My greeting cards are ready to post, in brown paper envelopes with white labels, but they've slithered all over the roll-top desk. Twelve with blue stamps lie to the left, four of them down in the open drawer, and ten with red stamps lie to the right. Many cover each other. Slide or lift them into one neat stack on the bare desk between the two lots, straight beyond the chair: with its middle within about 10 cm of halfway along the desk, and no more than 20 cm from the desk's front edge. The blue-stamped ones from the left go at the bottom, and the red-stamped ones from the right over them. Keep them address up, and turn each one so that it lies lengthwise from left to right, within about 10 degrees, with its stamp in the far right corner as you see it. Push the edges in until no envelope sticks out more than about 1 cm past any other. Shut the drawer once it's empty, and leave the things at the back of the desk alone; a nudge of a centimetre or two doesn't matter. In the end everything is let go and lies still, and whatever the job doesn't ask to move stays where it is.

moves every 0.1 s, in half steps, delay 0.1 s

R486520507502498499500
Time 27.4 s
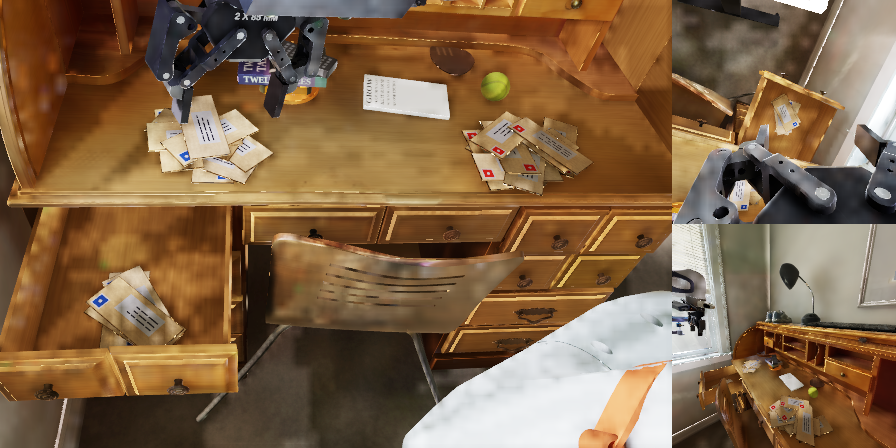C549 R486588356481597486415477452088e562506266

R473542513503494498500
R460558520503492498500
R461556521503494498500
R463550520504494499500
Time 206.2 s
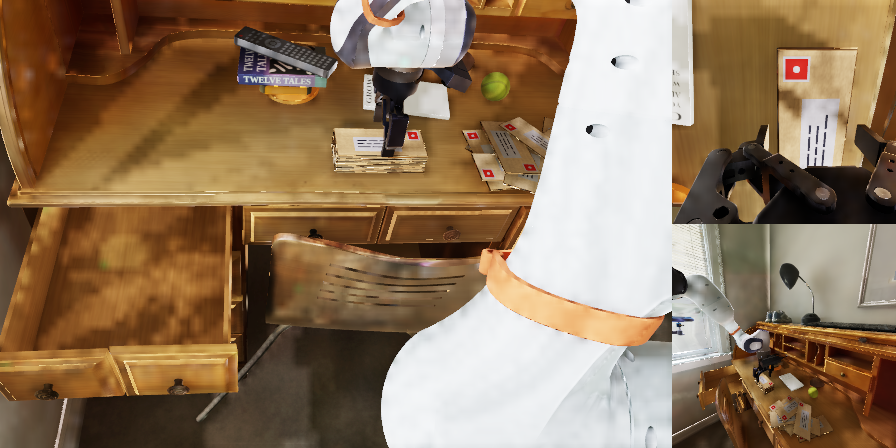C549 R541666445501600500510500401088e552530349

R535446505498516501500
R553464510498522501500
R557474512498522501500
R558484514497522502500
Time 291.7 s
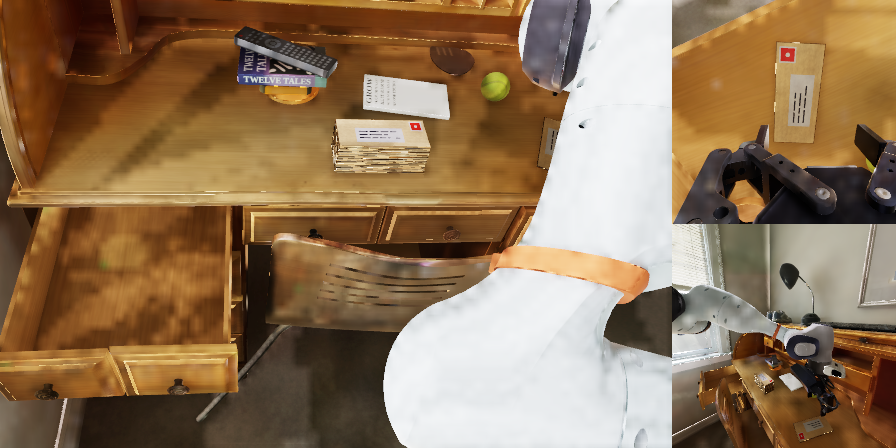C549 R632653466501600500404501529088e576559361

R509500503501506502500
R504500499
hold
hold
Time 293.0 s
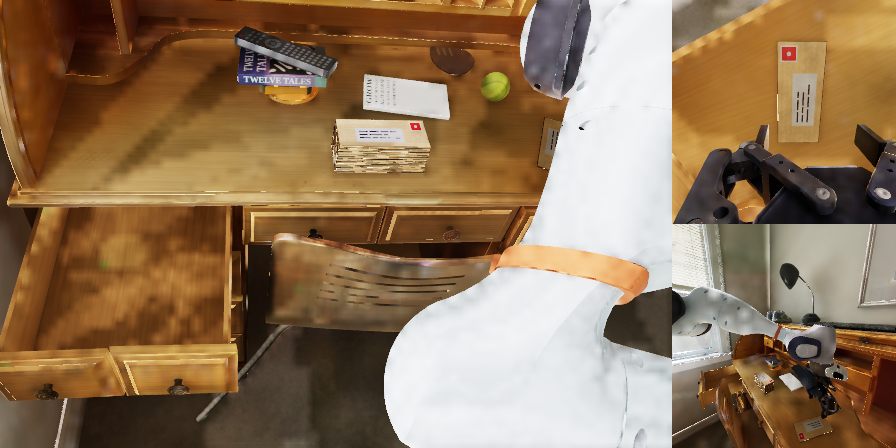C549 R633657465499600500405500532088e577562362

R497566495
R497558495
R498554497
R500548500
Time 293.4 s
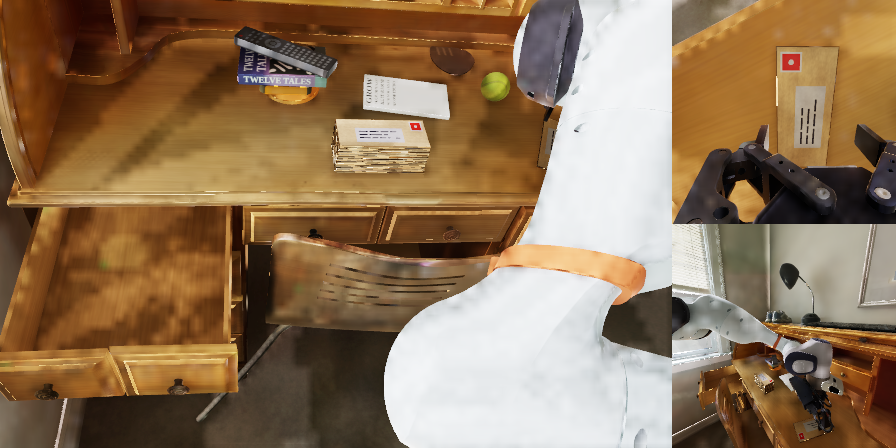C549 R632668463500600500405500532088e577564363

R499542503
R501532504
R501526504
R501518504
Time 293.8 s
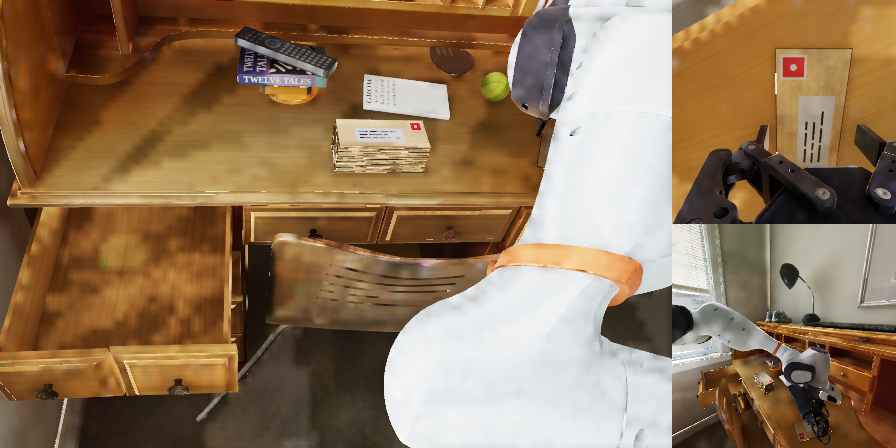C549 R632676463500600500405500532088e577568363

R501514504
R501506504500500500495
R502502503500500500495
R502500503498500501460
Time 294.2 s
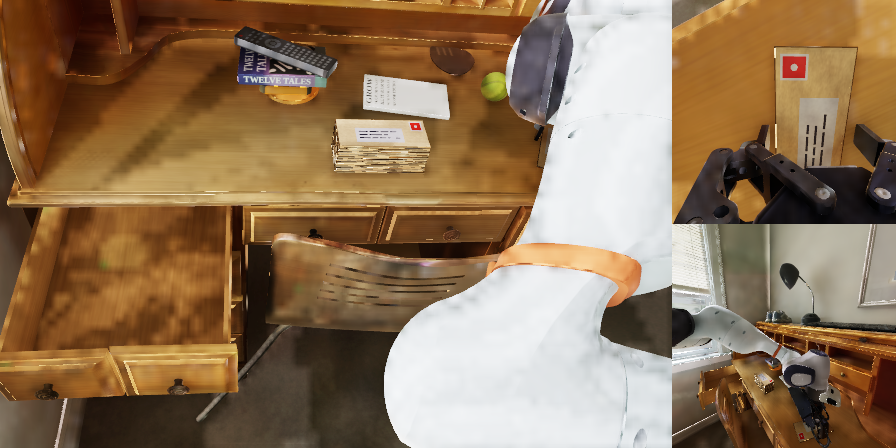C549 R632678463500600500405500532084e578570364

R501502502500500500460
R499502503500500500461
R499502503500500500471
R498490501500500500471
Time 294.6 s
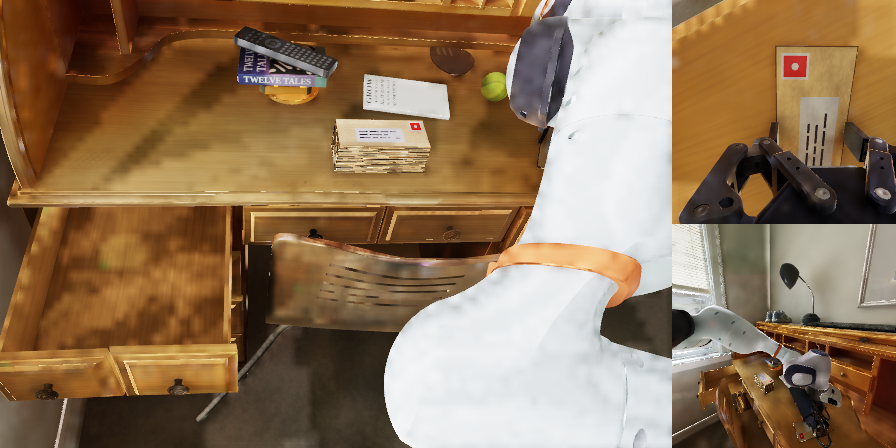C549 R632678463500600500405500532069e578571364

R500478500500500500471
R499454498
R494438494
R484428494
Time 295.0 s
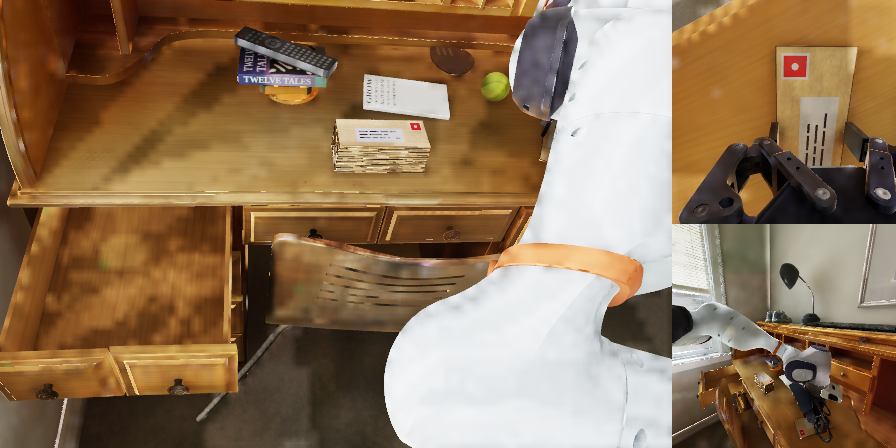C549 R631670464499600500405499532069e577566363

R479428490
R479438490
R484446491
R494474494
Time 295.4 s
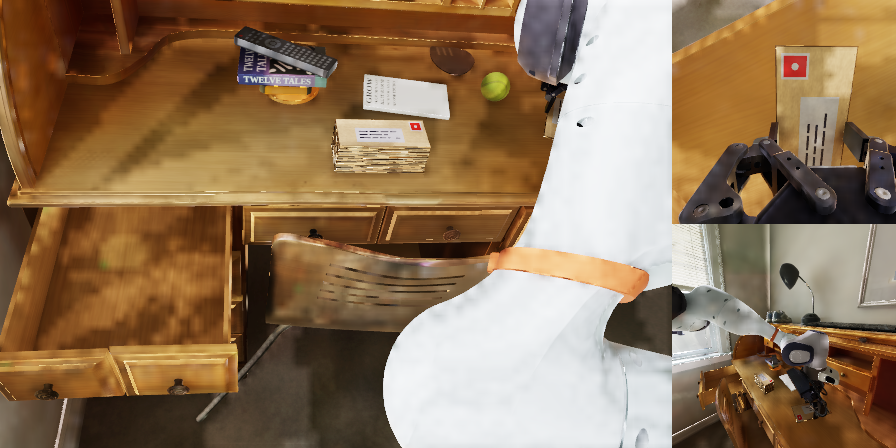C549 R627657463499600500405499532069e574556361

R499492496
R502504496
hold
hold
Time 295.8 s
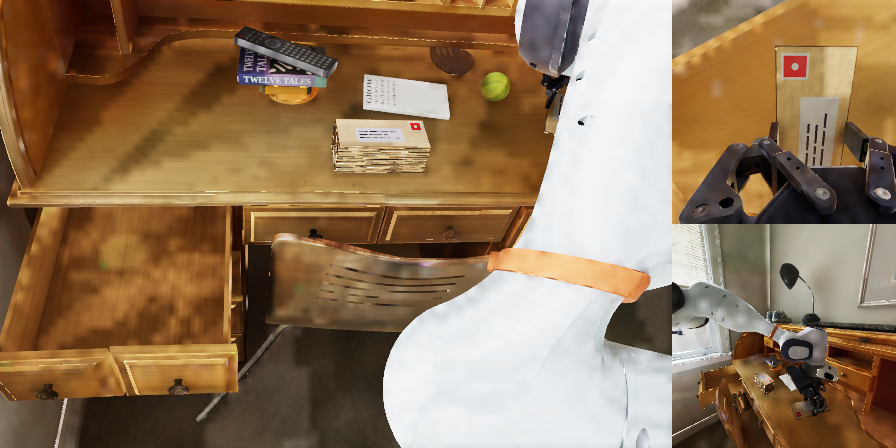C549 R627656462499600500405499532069e573554360

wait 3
R479498495499486498490
R457498490499470498490
R438496486500464500490
R443498483501464502490
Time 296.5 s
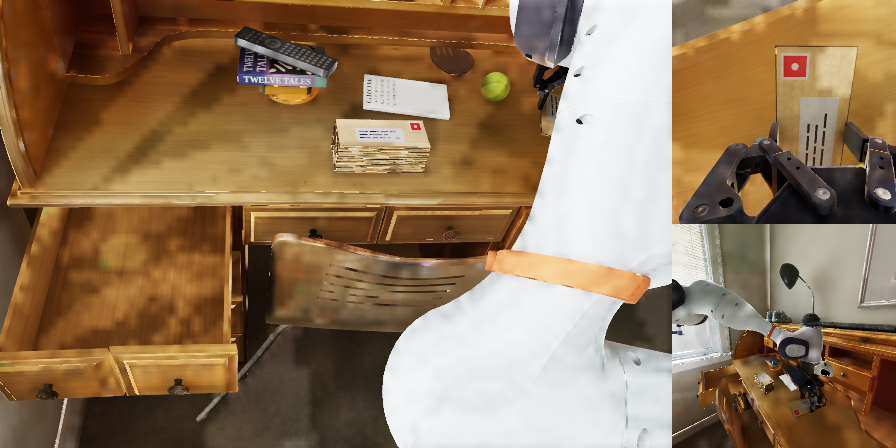C549 R621656462500600499402501518069e571551360

R449498481501464502490
R447500485500464500490
R443498488500464500490
R443498488500464500490
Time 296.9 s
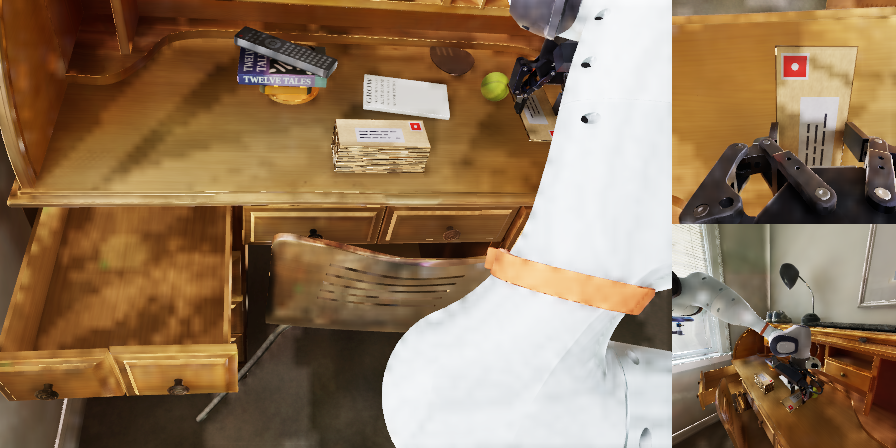C549 R609655459500600499400500491069e567543357

R448498484500462500490
R447498483500462500490
R444498485501464502490
R445498486501464502490
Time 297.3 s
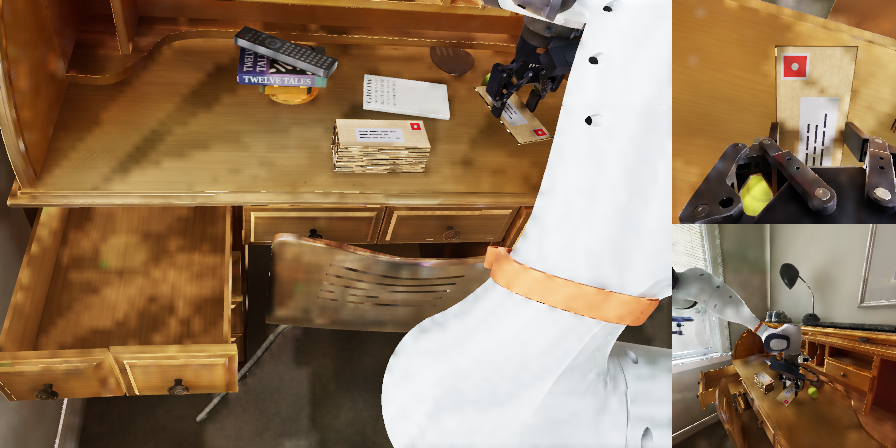C549 R597655456501600499407500463069e563537354

R447498485500464500490
R447498485500464500490
R444498485500464500490
R447498485501464502490
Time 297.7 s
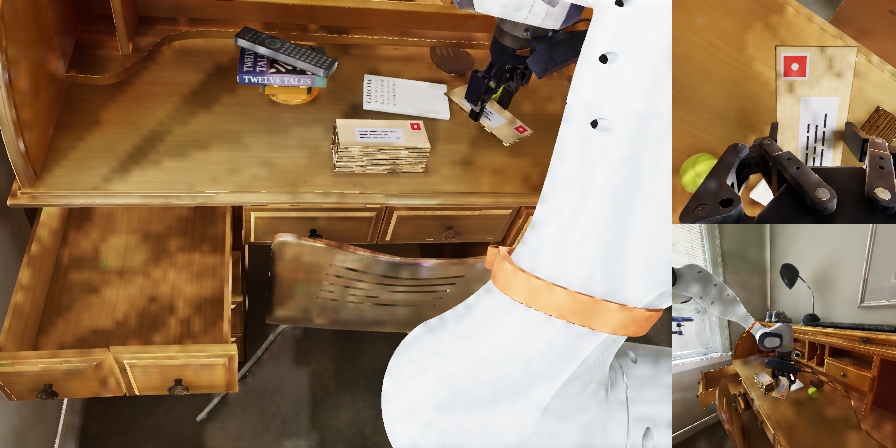C549 R584654454501600499423500436069e560533351

R447498485500464500490
R447498485500464500490
R445498486500464500490
R445498486501462502490
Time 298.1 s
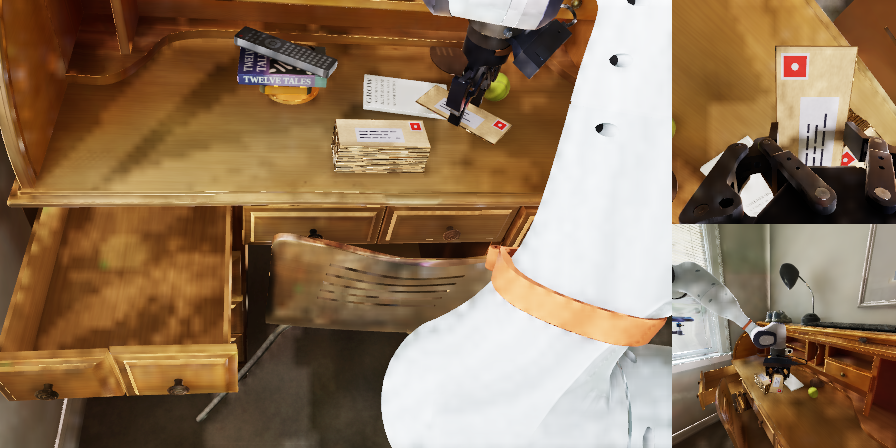C549 R572654451501600499443500418069e558529348

R447498485501462502490
R447498485500464500490
R447500485500464500490
R445502486500464500490
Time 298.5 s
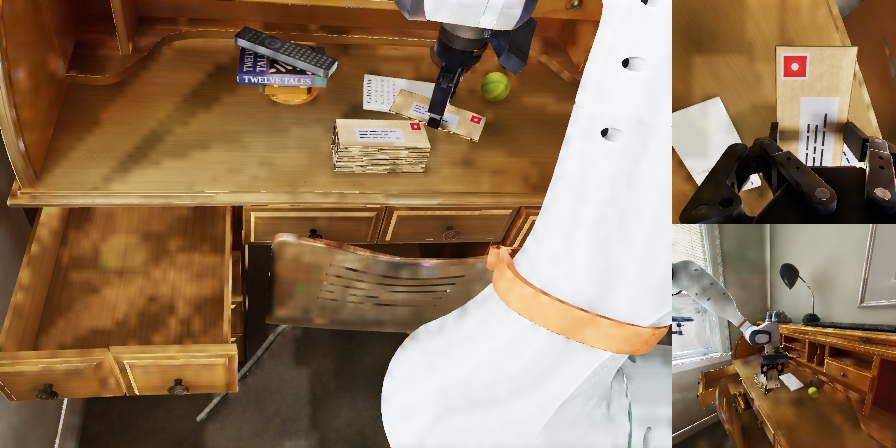C549 R562654449501600499465499406069e556527346

R448504487501464502490
R448504487500464500490
R448506487500464500490
R451508488500468500490
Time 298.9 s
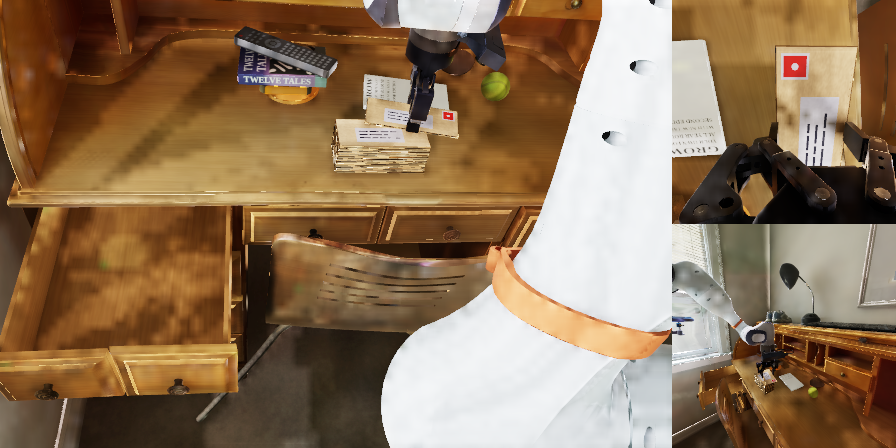C549 R550655446501600499492499400069e554526345

R470506491501480502490
R481508493501488502490
R482510495500490500490
R477512494500490500490
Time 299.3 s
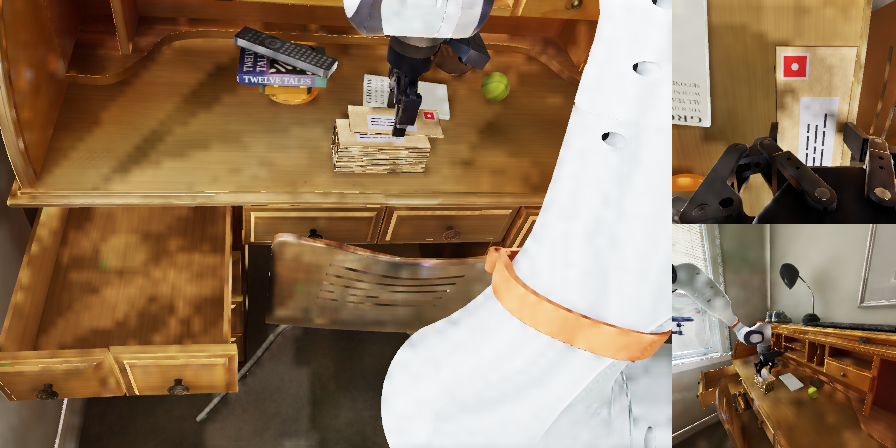C549 R543656444500600499507499400069e552526345

R484510498500494500490
R494510499
R497512499
R496516501
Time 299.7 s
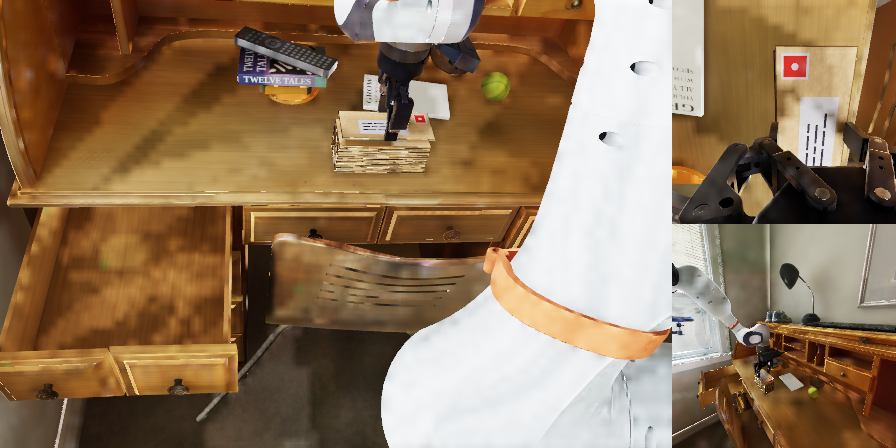C549 R541658444501600499510499400069e551526346

R496516501
R498512501
R499510503
R499506503502500499519
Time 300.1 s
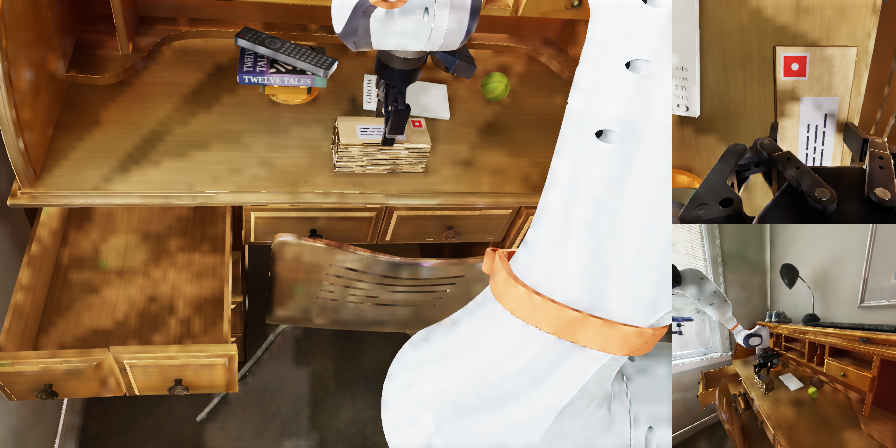C549 R540661443500600499510499400069e551527347

R499504503502500499519
R500502500500500500519
R502502499500500500512
hold
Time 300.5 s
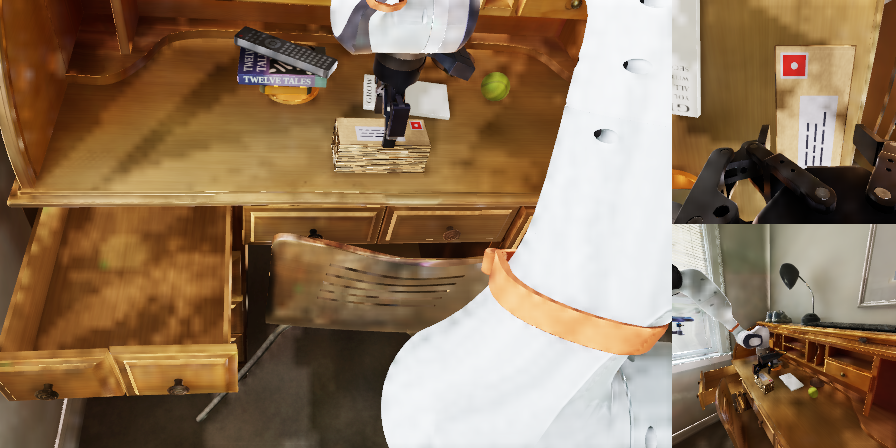C549 R540661444501600500510500400087e551528347

hold
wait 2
R496480498
R494462494
R478454474500504500500
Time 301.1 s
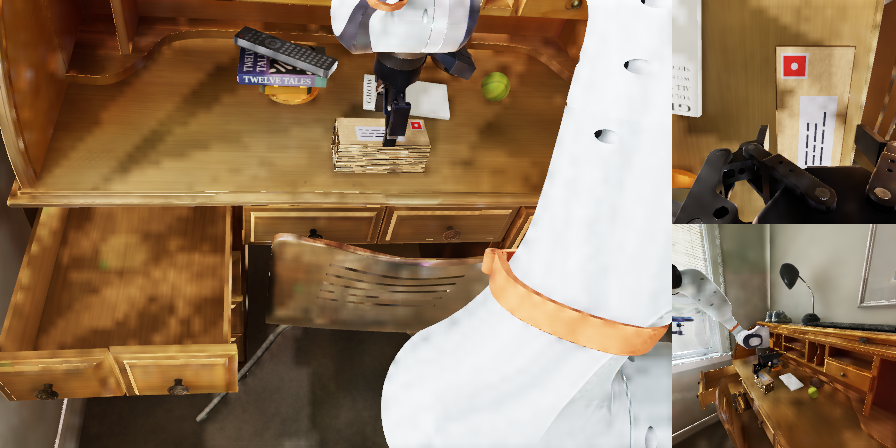C549 R540658444501600501510501401088e551526345

R464464454501510502500
R453482445504514502500
R454490446506516501500
R457496447506516501500
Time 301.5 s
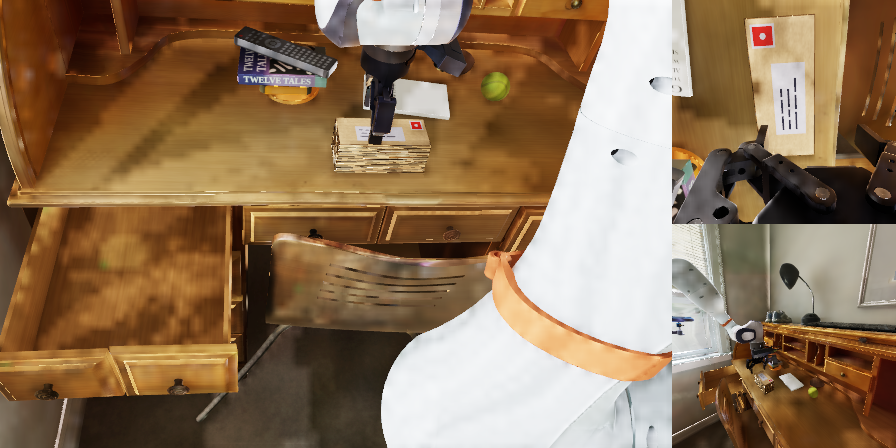C549 R532653436500600502502502400088e549520338

R455500448506516501500
R457500447504518502500
R457502447504518502500
R455502448504518502500
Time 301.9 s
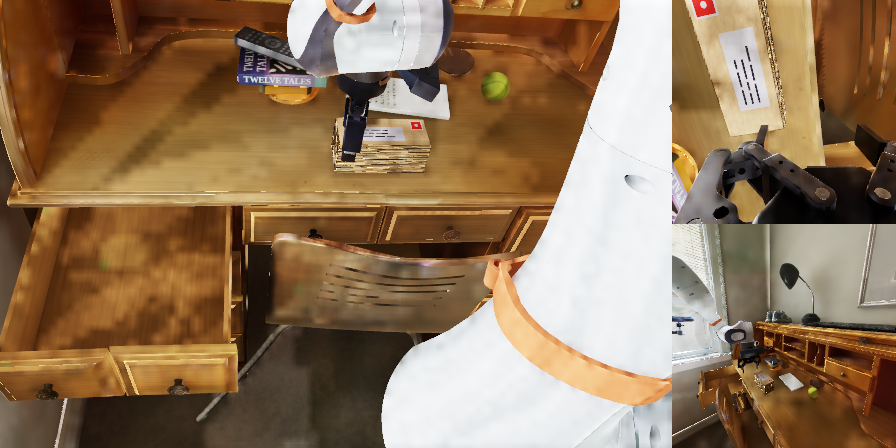C549 R523653425499600505490505401088e545515332

R455504448507518503500
R458502449507516503500
R458502449506516501500
R458502449504516502500
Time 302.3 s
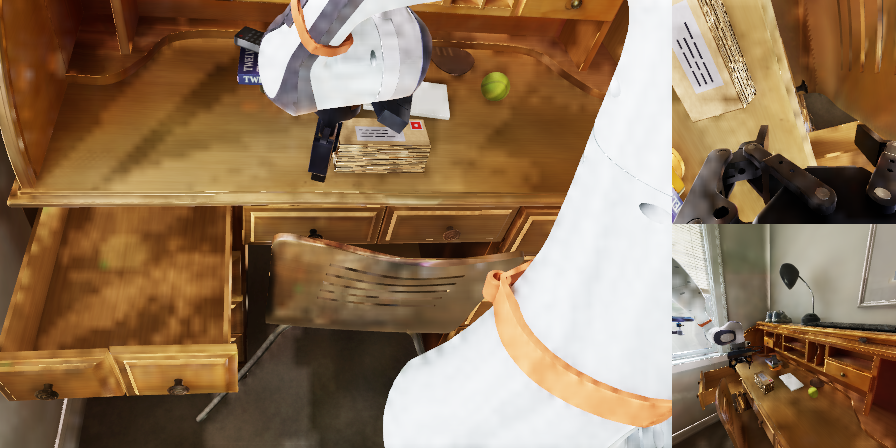C549 R513654414498600509478508403088e542512326

R456502450504516502500
R460502448504518502489
R458502449506518501489
R456502450507516503481
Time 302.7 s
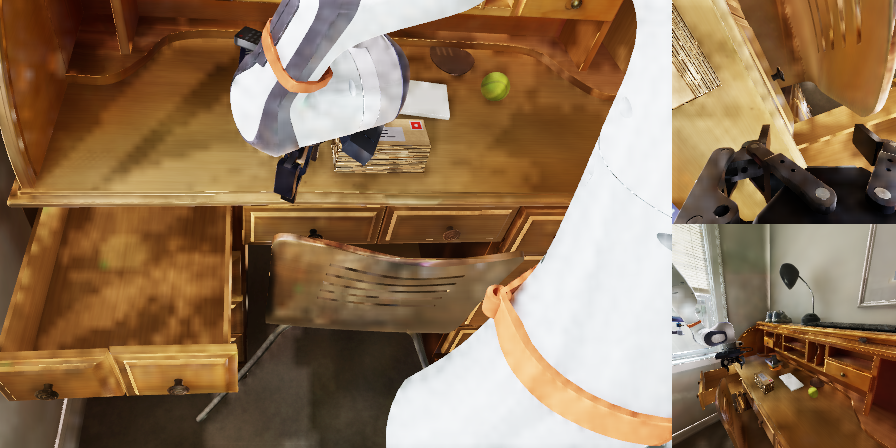C549 R504655403498599512465510407080e539510321

R458504449505516504489
R459504450505518504480
R458502451504518502489
R456502450504516502480
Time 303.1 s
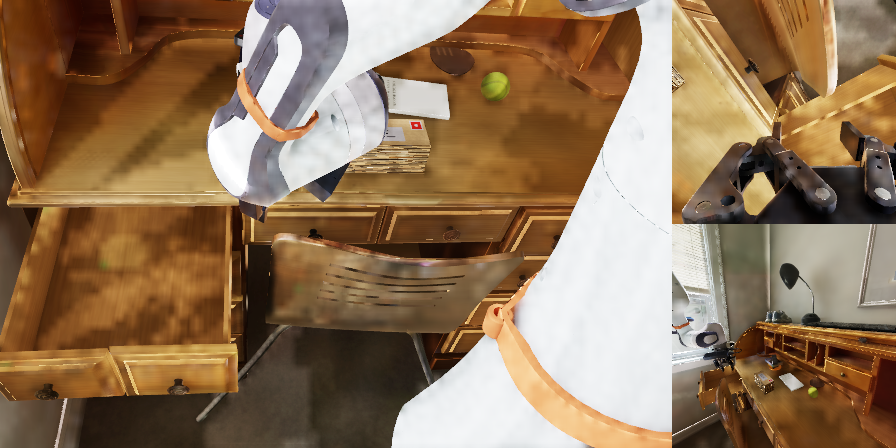C549 R494656393497599516454512412059e536509316

R458502451505516504489
R459502450505516504479
R458504449505516504489
R458502451505518504479
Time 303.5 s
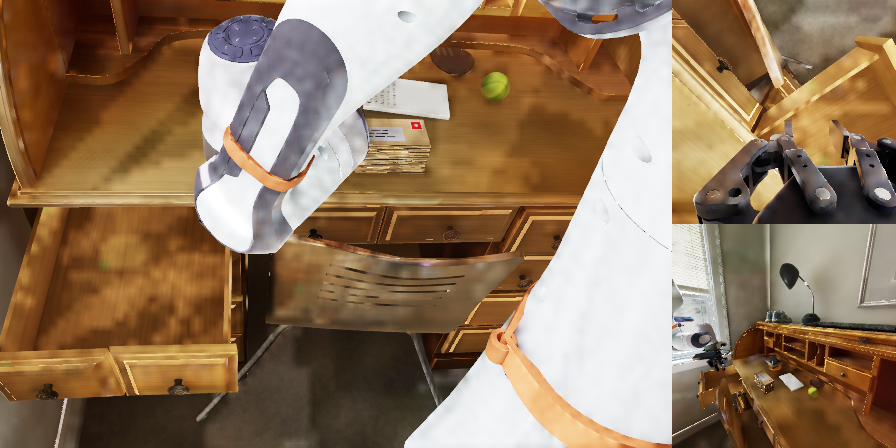C549 R485657382496598519443513419038e534508313

R458502451505518504488
R459502450505516504478
R458502451505516504488
R458502451505518504479
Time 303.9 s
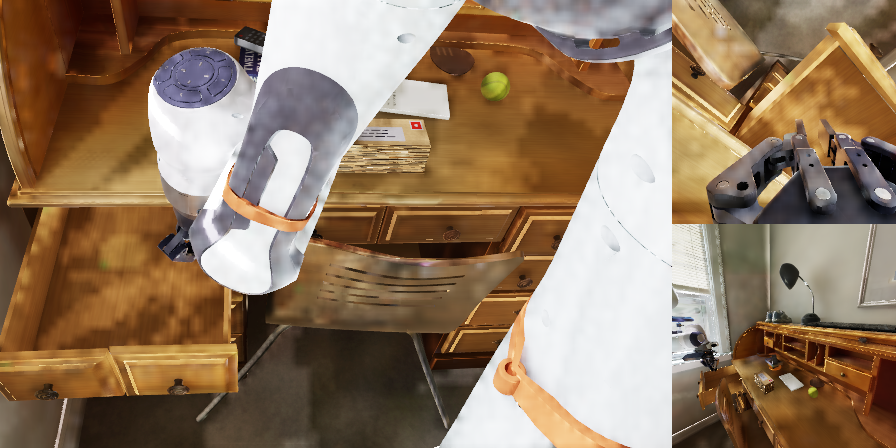C549 R474658370495597523432513428012e530508310

R459504453505518504488
R457504454506516506490
R455506455506516506500
R455506455503516505500
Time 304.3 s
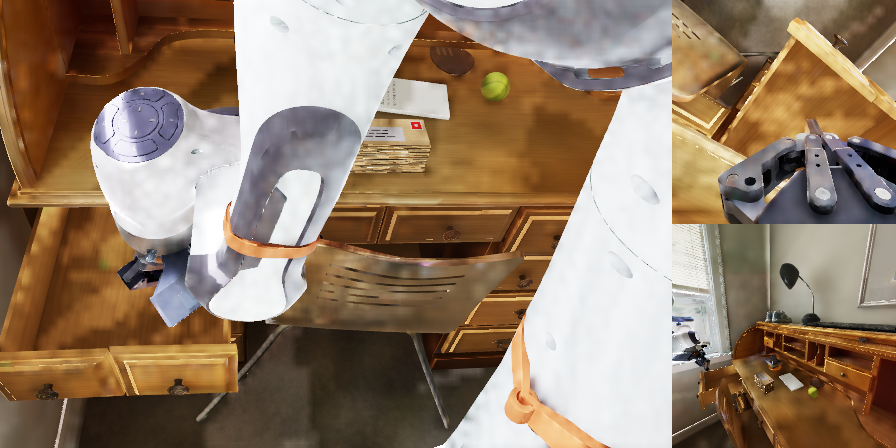C549 R466659360494596526424513436000e527508307

R455504455505516504500
R454506454505516504500
R456510453506518506500
R455516455504518507500
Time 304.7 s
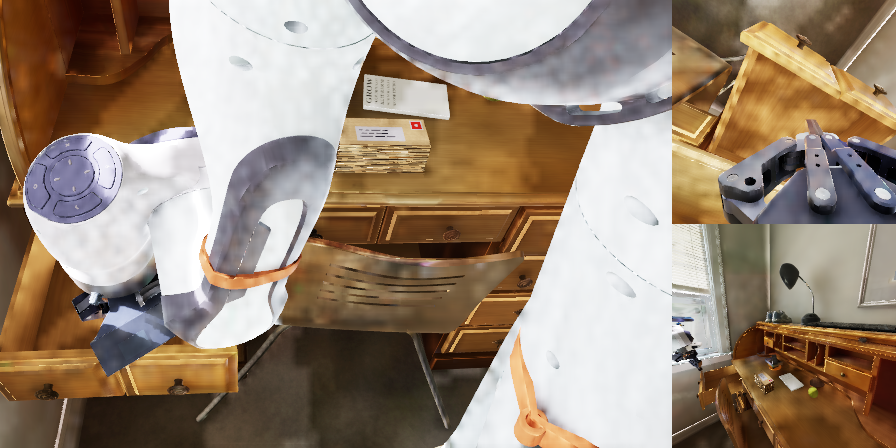C549 R456660350494595529417511446000e522509304

R456520457504516507500
R458526459503516505500
R456530460506516506500
R461538464506516506500
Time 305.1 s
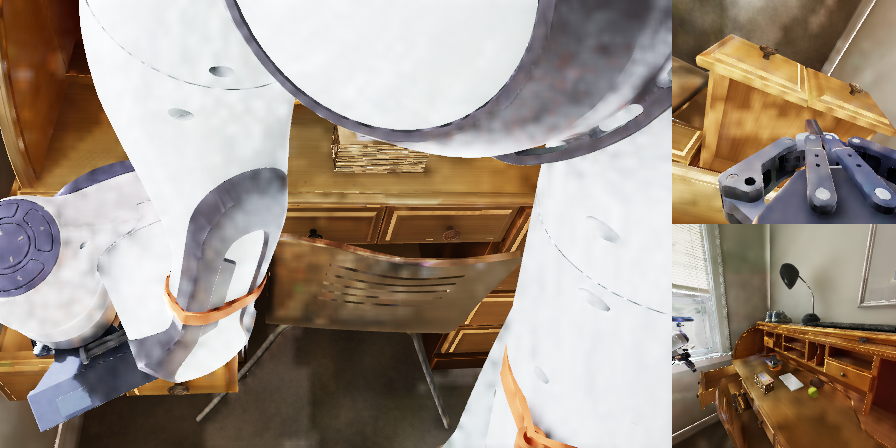C549 R448664340493594532410508457000e515512302

R464546469504516507500
R474556479504516507500
R474560483506516508500
R483564490506514508500
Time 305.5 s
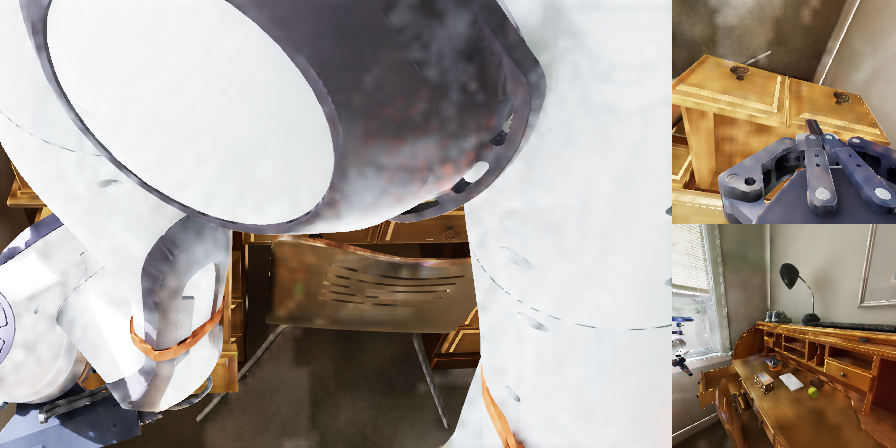C549 R442675333493593536405505468000e503519301

R488564496504514509500
R495538503502508506500
R495532503502504503500
R496530505502506503500
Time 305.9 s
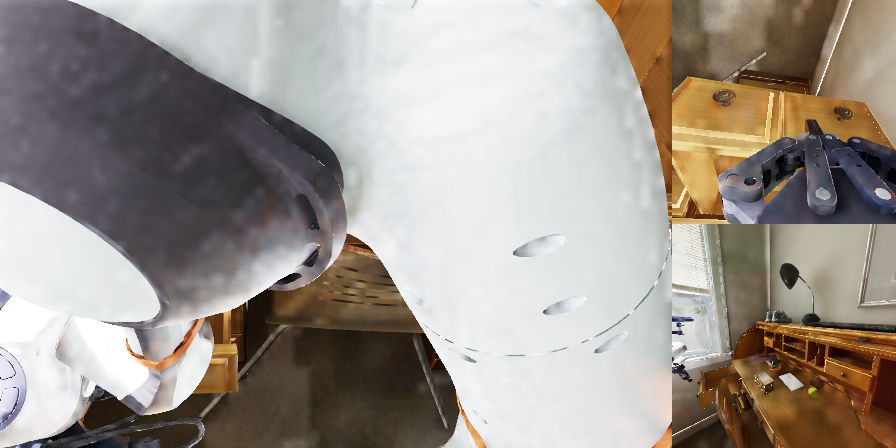C549 R440686331492592538403501475000e493527299

R498542504
R495530503
R495516503
R497514502
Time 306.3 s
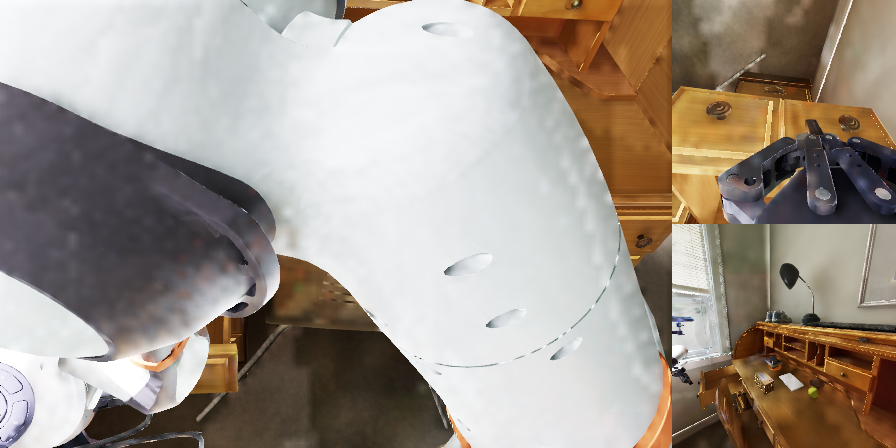C549 R440692332492592539403501477000e488533299

R498520501
R495518503
R497514502
R497512502
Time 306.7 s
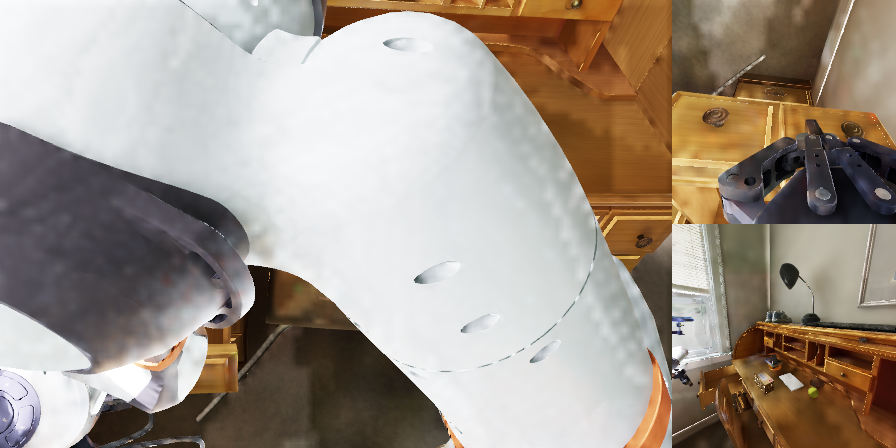C549 R440696331492592539403501477000e486535299

R497514502
R497510502
R497504502
hold
